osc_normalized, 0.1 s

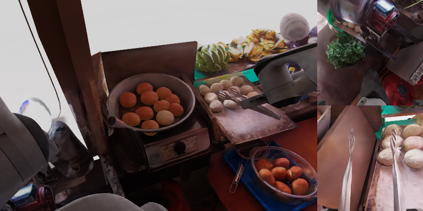R 515 -260 216, 49 39 -78, 35 -91 -23, 55. L 154 512 408, 0 -1 -100, 75 -66 0, 78. Camera -242 279 983, 72 -15 -67, -20 -98 0

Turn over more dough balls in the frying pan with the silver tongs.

[-0.009, -0.018, -0.058, -0.007, -0.071, -0.029, -0.38, 0.000, 0.000, 0.000, 0.000, 0.000, 0.000, -1.00]
